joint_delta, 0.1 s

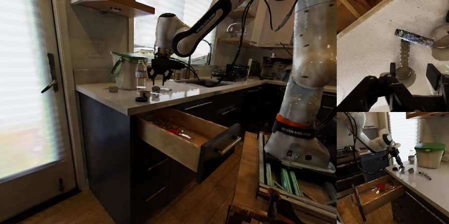R joints -6 11 7 -120 -34 143 77, 637 -36 85, 26 -32 -91, 77 64 0, 46. Camera 155 746 231, 44 -84 -32, -87 -48 7

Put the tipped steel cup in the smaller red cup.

R490533496509489532491501
